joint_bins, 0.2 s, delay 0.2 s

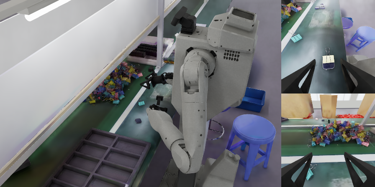R joints 32 -3 -4 127 -4 -26 0, 442 -255 140, 94 -2 -35, -3 -100 -1, 89. L joints -15 34 -38 -123 -11 28 45, 251 -49 63, 7 -79 -61, -100 -9 -1, 69. Camera -234 1477 1304, 31 -76 -56, -93 -38 0

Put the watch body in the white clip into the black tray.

128 128 128 128 128 128 128 253 125 127 128 132 128 126 124 199
